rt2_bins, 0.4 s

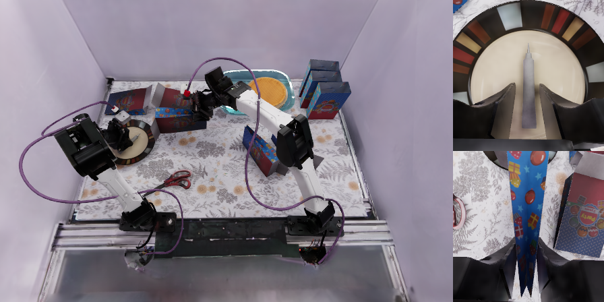R 370 159 166, -1 83 -56, 99 9 12, 23. L 336 444 30, 59 -45 -67, -61 -79 0, 36. Camera -220 27 942, 49 0 -87, 2 -100 1

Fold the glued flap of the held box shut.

0 128 129 128 128 128 128 255 126 126 135 127 131 128 155
